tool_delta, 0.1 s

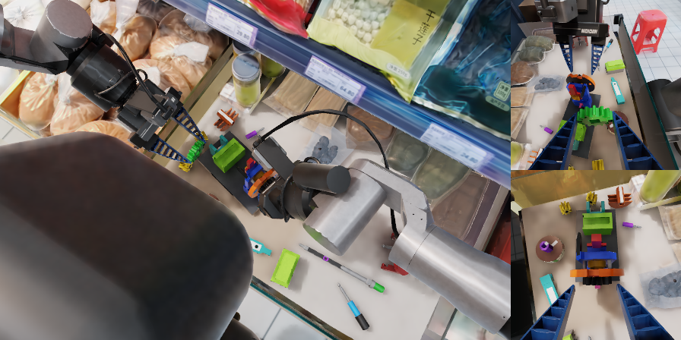R 34 752 227, -35 87 36, 72 0 69, 54. L -117 682 279, 71 56 -42, -54 5 -84, 43. Camera 886, 0 94 33, 100 0 0

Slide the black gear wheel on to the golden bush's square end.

R499500498500500500501 L500500500500500500457
